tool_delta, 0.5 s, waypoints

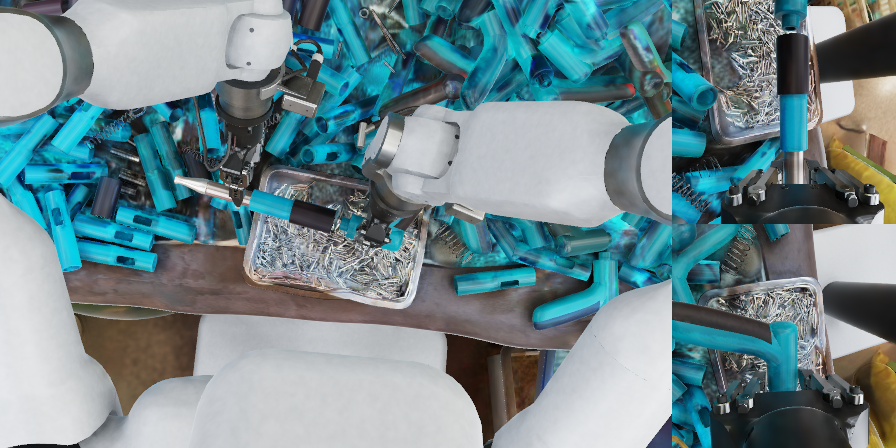R 35 1141 179, -22 97 -11, -27 -17 -95, 33. L -131 1143 223, -12 88 -46, -24 -47 -85, 21. Camera 1260, 0 99 16, 100 0 0

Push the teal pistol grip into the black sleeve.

R497500501500504501467 L499500500500500500479
